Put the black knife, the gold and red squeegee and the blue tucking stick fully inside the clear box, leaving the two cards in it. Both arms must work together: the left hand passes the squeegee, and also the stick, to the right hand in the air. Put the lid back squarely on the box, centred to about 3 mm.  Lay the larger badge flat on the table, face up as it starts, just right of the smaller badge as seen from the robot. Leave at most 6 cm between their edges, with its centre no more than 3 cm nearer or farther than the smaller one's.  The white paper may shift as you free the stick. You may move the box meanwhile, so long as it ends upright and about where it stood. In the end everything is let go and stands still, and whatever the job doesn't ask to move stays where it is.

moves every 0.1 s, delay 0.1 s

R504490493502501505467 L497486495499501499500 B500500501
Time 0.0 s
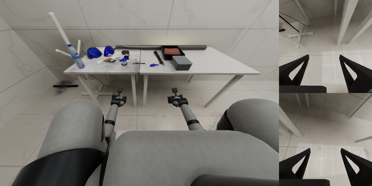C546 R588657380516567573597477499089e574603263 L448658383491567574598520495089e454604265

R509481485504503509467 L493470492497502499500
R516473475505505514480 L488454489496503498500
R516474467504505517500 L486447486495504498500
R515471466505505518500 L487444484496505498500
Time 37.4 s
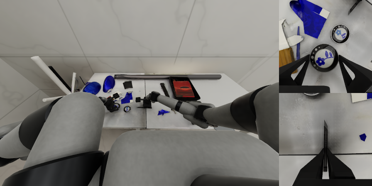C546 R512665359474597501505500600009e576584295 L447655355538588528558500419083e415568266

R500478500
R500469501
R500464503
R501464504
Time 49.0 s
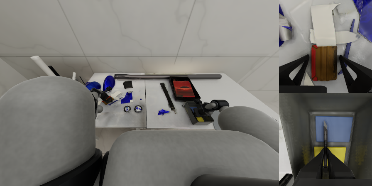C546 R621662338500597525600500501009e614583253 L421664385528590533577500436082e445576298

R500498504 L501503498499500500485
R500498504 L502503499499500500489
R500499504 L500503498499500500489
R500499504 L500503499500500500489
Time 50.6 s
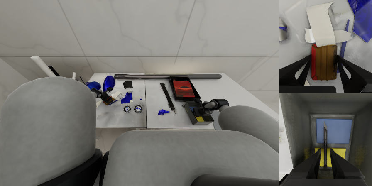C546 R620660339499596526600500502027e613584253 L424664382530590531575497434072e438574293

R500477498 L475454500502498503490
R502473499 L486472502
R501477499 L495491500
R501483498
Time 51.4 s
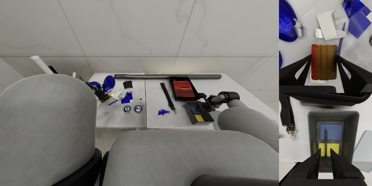C546 R620645339498596527600501502027e615582252 L417651381528590532577500436072e428564289

R501492500
R501493500
R501492501
R501493500
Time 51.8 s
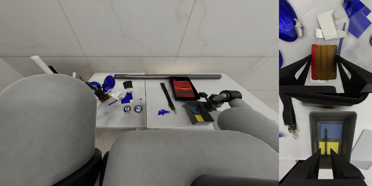C546 R620642339499597526600501502027e615582251 L417651381528590532577500436072e428564289

R501494500
R501496501
hold
hold
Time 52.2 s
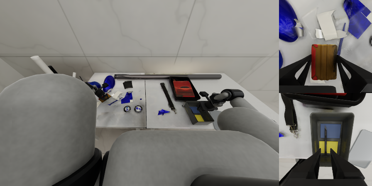C546 R621640338499597526600501502027e615582251 L417651381528590533577500436072e428564289

hold
R490496500501499505500 L510496500500499495490
R480492501503498509500 L519493500500499490490
R470489501505496514500 L527490500499500485490
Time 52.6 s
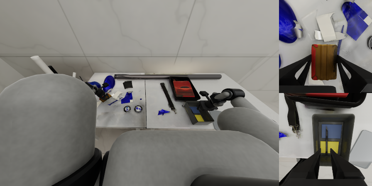C546 R620639339497596526600503502027e615582251 L419650381530590533577498437072e428564289

R464492497504495517500 L526489499499500483490
R476495498503497511500 L517492499500499488490
R476496501504497511540e505493493 L519492499500499488490
R468494503505496515540e506492492 L524490499499499484490
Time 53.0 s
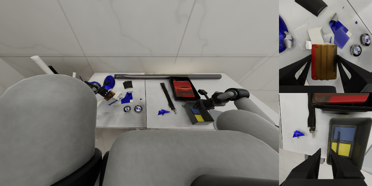C546 R608634339479593531598520508027e615583248 L430645382547582533575482436072e428564289

R477496501503497510540 L518493499499500488490
R477498503504497510530 L520493499499500488490
R468497506506496515518e501499496 L529490500499499483490
R474498504504497512506e502497497 L524493500500500487490
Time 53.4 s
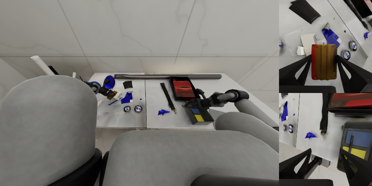C546 R596631341459584536591538515086e616581246 L439641382563570533570466437072e427565288

R476499503503497511500 L523493500500500487490
R468498505505496514500 L527489500500499483490
R473498504504497512500 L523492500500500487490
R473498504504497512500 L525493498499500487490
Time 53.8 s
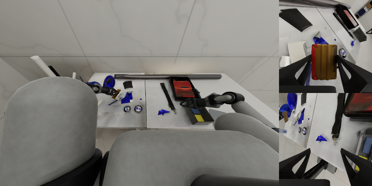C546 R585630342444573538583552522089e616581246 L449636383576556534562453437072e428568287

R467497506505496515500 L529489499499500484490
R475498505504497511500 L523491499500500487490
R480496507505498509500 L524492494500500489490
R476494509506498511500 L528489490499499488490
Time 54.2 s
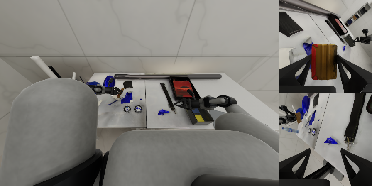C546 R573629343430561537571565528089e614584245 L460632383585541533553442437072e429571286

R475496507505497512500 L525491489499499489490
R479497506504498511500 L521494485499500491490e494514483
R480496508505498510500 L523493482499500491490e493515480
R478497508505498511500 L528492481499499490490
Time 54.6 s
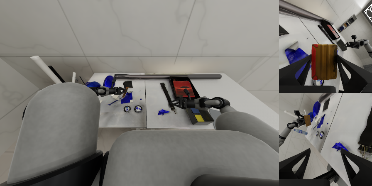C546 R563627344419546537558574535089e613586246 L471626379590527533543435437072e427575281

R486498506503499507500 L517497486499499494490
R487498507504499507500 L515496486499499495490
R481498507505498509500 L520492485499499493490
R477498506504497511500 L528487482500500490490
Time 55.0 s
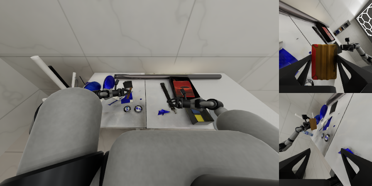C546 R555626346413533536547579540089e610589248 L481623373592517534536430438072e426579275

R486498506503499507500 L518495487499500494490
R487497508504499507500 L517496487499499494490
R481497507505498510500 L522491486500499492490
R476498506505497511500 L530488482500500490490
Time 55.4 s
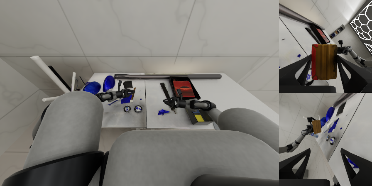C546 R548625347409522535537582544089e608591250 L489620368594509534529427439072e425582271

R486499506503499507500 L518496487499499494490
R482497507504498509500 L518494488500499494490
R472495508506497514500 L523491486500500492490
R476497506505498511500 L520493487499500493490
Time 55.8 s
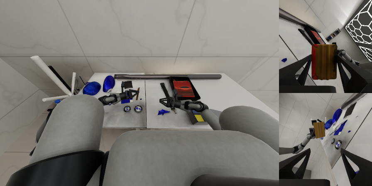C546 R538624348405505531520584550089e603595253 L499615363594497535521424438072e426585267

R477497507505498511500 L508499494
R474496509506497513500 L501501499
R476497506504497511500
R480496506504498509500
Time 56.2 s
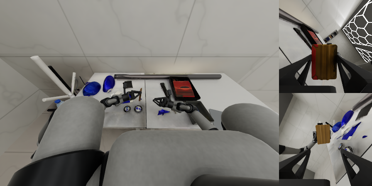C546 R526622350405486526502584555089e596600257 L503614360594494535518423439072e426587265

R482496507505499509500
R480498505504498509500
R484500503503498507500
R492500504503499503500
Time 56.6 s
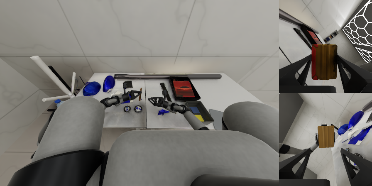C546 R519621351407473523490581558089e590603261 L503614360593494535518423439072e426587265

R493499503502499503500
R492500503502499503500
R492501502502499503500
R493500502502499503500
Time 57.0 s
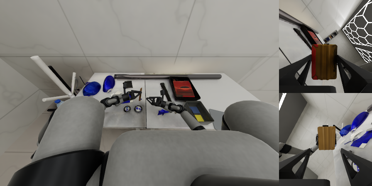C546 R516620352408467521485579559089e587604263 L503613360593494535518423439072e426587265

R493500502502500503500
R492501502502500503500
R494501501502499502500
R497502501
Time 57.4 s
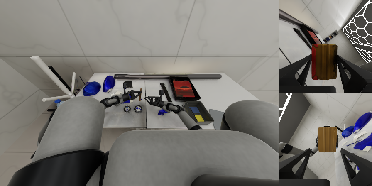C546 R513619353409463520482577561089e584605264 L503614360593494535518423439072e426587265

hold
R500502501
R500503500
R500503500
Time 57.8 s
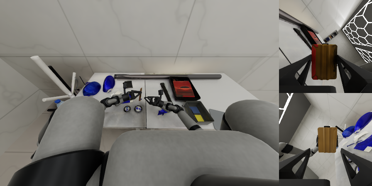C546 R513619353409462519481577561089e584605265 L503614360593493535518423439072e426587265

hold
hold
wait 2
R493500501
R486499502499501499500
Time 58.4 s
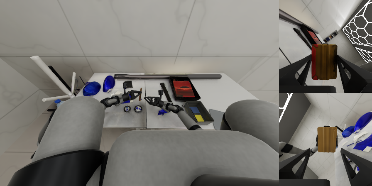C546 R512620353409462519481577561089e583605265 L503614360593493535518423439072e426587265

R479498502498502499500
R478496502
R479496500
R483499500499501499500
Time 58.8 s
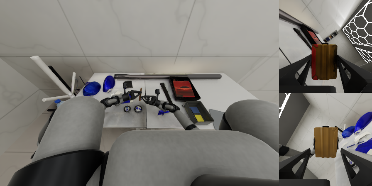C546 R505618354409463520482577561089e580606266 L503614360593493535518423439072e426587265

R488499500
R490498499
R495500499
R498501499
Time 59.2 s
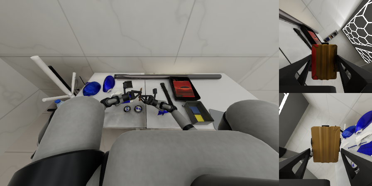C546 R501617354409464521483578560089e578606266 L503614360593493535518423439072e426587265

R500502500499501500472
R500502499499501500472
R500501500500500500484
R500501500500500500490
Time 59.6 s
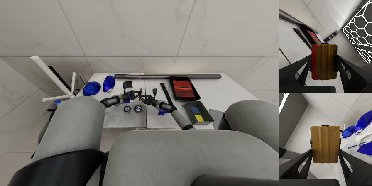C546 R500617354409464521483578560073e578607266 L503613360593493535517423439072e426587265

R500501500500500500490
R500501500500500500490
L499501501500500501518
L500501501500500501518
L500501500500500500513
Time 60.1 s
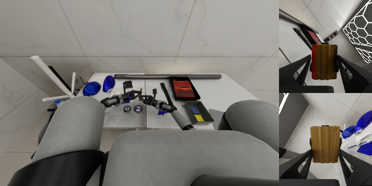C546 R500617354409464521483578560073e578607266 L503614360593494535518423439082e426587265

hold
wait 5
R510503499500500499490 L490500500500501501500
R521505499499500498490 L480499500
R531507497498501495490 L471502503501501506500
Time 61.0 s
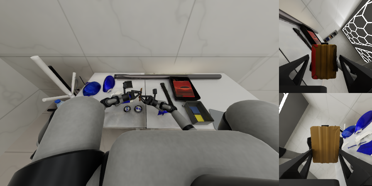C546 R502618354409465521484578560073e579606265 L502613360594493534517423439088e426586265

R536507495496502492490 L468508504501501510500
R526506495497501493490 L477506503501501508500
R526507494496502491490 L478510504501501510500
R531507493494503488490 L476516505501502514500
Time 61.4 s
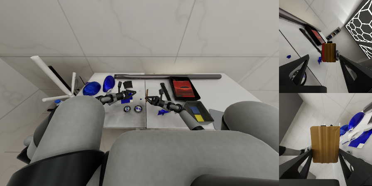C546 R514620353406475525494581558073e587604261 L491615361594502533524426437088e422581265

R527505494495503489490 L478513506501502513500
R527508493495503488490 L478511506502502513500
R530507491494503487490 L475514506502503515500
R526507493495502489490 L478514504501502512500
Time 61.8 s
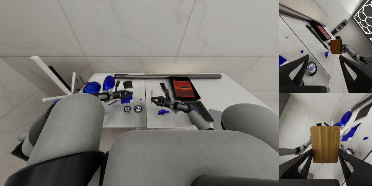C546 R525622351405493531511584553073e594601256 L483620364593519531535433435088e420577268

R526506493496502489490 L479513504501502512500
R529506491495502488490 L476516504501502514500
R526506493495502489490 L478513505500501512500
R525507493495502489490 L478512505501502512500
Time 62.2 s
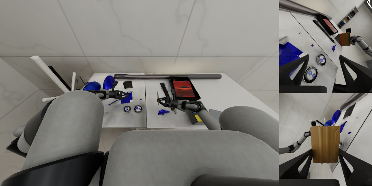C546 R537624350407511535528583548073e602597252 L473626366589535530545442433088e419573270

R528506490494503487490 L476516505501503514500
R527506493495503489490 L480512505501502512500
R525506492495502489490 L481510505501502512500
R529507490494502487490 L476515505501502514500
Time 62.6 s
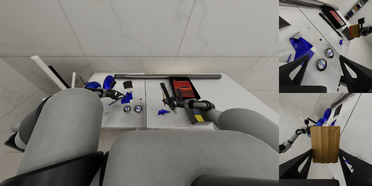C546 R548626349412526539542580542073e606593249 L465630367583548528553450431088e419570272

R525505493496502489490e505496494 L479513505501501511500
R523505493496502489490e504497494 L481512505501502511500
R528508491494503487490 L479515505501503514500
R525506492495502490490 L481511506502502511500
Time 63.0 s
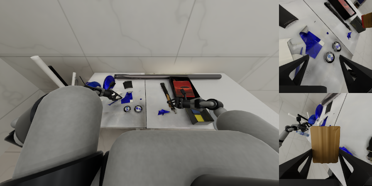C546 R558628346419542540556574536073e609591247 L456636369574562526558461429088e419568274

R524504493496502490490 L481510507502502511500
R529506491494503487490 L478514506502502514500
R524505492495502489490 L483511505502502511500
R523504493496502489490 L482510507502502511500
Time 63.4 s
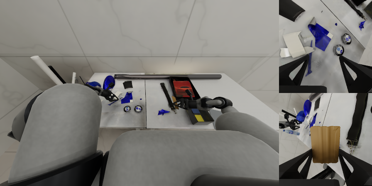C546 R572631344431560541572564527073e611588245 L446642371560576526563475426088e420567277

R529506491494503487490 L477514508502502514500
R525505493495502490490 L482511506502502511500
R524504493495502490490 L483512506502502511500
R532507491494503486490 L479516507502502513500
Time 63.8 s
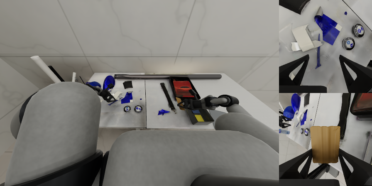C546 R582632342443572539582553521073e613585244 L437646373547584526564488424088e421567279

R527505493496503489490 L484513506502501510500
R527506493495503489490 L491512505501501507460
R533508491494503486490 L491514505501502507460
R529505495496503489490 L494512504501501505460
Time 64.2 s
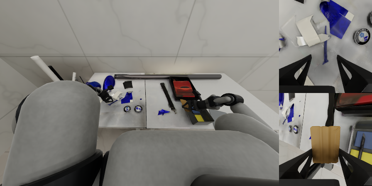C546 R593634339458583537591539514073e614584244 L430652374535590526563498423064e423568281

R530504495496503488490 L499506502501501501477
R535507492494504486490e509486503 L501502502501501500493
R530505494495503488490e510485504
R527505497496502490490
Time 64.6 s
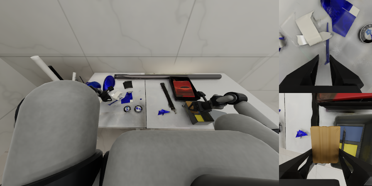C546 R606636337476591533597523508073e616580245 L429654375533590527563500422031e424569282

R527506498496502491490
R529505499497503490490
R524501501498502491490
R519500502498501494490
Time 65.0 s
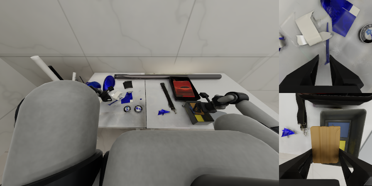C546 R615639336488595529599511504073e618577246 L429654375533590527562500422031e425569282

R516501501499501495490
R514500502500501495490
R510500502499501497490
R511501501499501497490
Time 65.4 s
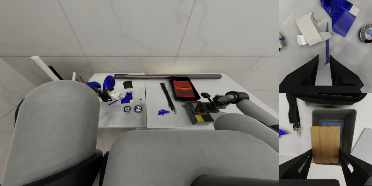C546 R620640336494596528600506503073e619575247 L430654375533590527562500422031e425569282

R511498503500501496490
R511499502500501496490
R510500502499501497490
R507499502
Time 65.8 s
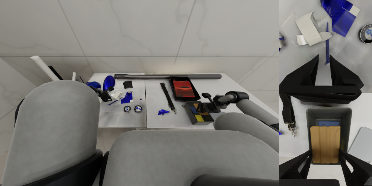C546 R623641335497596526600502501073e619574248 L430654375533590527562500422031e425569282

R505497503
R504497502
R503498502
R503499501
R503498502
R502499501
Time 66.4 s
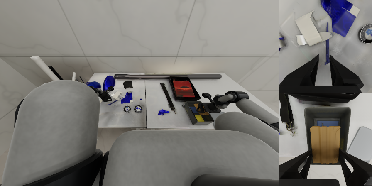C546 R624641336498597525600502501073e620574249 L430654375533590527562500422031e425569282

R502499501
hold
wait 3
R501506502 L502507497500498500500
R502512505 L504513495499496500500
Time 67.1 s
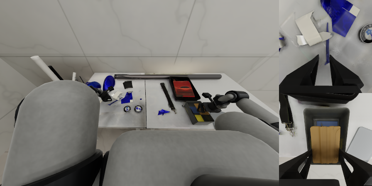C546 R625641336499597526600501501073e620574250 L429654375533590527563501422031e425569282

R501521506 L505518493499495500500
R500525506 L508523492499495499500
R500528504 L506521493499497499500
R498529504 L504517496
